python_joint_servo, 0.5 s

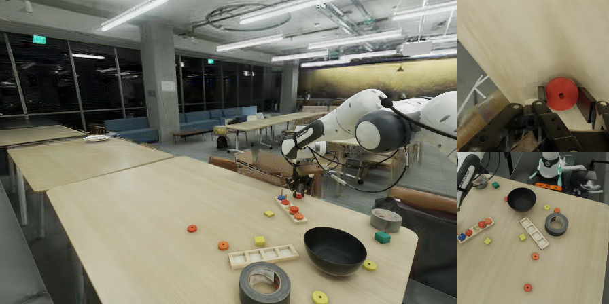R joints -21 53 -14 -71 13 124 -2, 654 -386 14, 0 -1 -100, 57 82 0, 36. Camera 189 554 508, 69 -68 -26, -71 -71 -1
arm.servo_j([-0.370, 0.923, -0.238, -1.242, 0.226, 2.171, -0.030])
arm.gripper.move(0.036)

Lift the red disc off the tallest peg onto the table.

arm.servo_j([-0.368, 0.918, -0.242, -1.245, 0.225, 2.164, -0.030])
arm.gripper.move(0.020)
